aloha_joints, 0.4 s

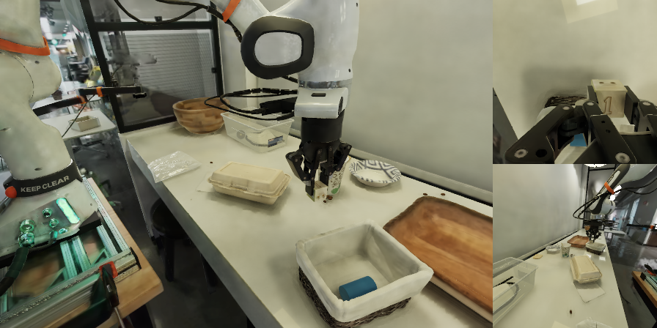R joints -37 23 -11 -115 6 139 59, 417 -448 150, 1 -1 -100, 94 -35 2, 31. Camera 34 -681 430, 57 68 -45, 75 -66 -5
[-0.642, 0.396, -0.186, -1.999, 0.100, 2.417, 1.029, 0.35]

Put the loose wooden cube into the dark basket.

[-0.725, 0.486, -0.204, -1.846, 0.135, 2.333, 0.950, 0.00]
